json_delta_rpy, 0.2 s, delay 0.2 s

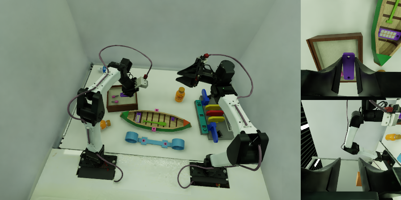R 312 -87 416, 24 97 2, 6 0 -100, 41. L 389 167 144, 10 -42 -90, -99 -11 -6, 27. Camera -195 21 944, 56 2 -83, 7 -100 2

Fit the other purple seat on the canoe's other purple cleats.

{"right": {"position": {"x": -0.2, "y": 0.6, "z": 0.2}, "rotation": {"roll": 0.2, "pitch": 0.1, "yaw": 0.1}, "grip": 0.47}, "left": {"position": {"x": -19.5, "y": -23.9, "z": 40.1}, "rotation": {"roll": -5.4, "pitch": -10.2, "yaw": -8.2}, "grip": 0.00}}
